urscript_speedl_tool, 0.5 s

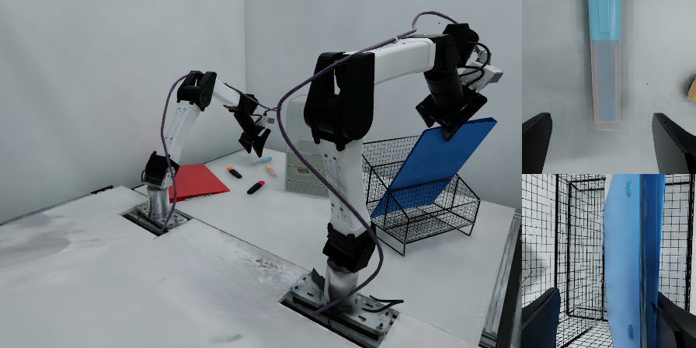R 430 201 806, 56 62 54, 41 36 -84, 52. L -24 456 1421, 42 83 37, 67 0 -74, 62. Camera 516, 0 37 93, 100 0 0

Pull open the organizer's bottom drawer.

speedl(in_tool([-0.003, 0.018, -0.080, 0.00, 0.00, 0.00]), a=5) # right
rq_move(91) # right
speedl(in_tool([0.000, 0.000, 0.000, 0.00, 0.00, 0.00]), a=5) # left
rq_move(80) # left
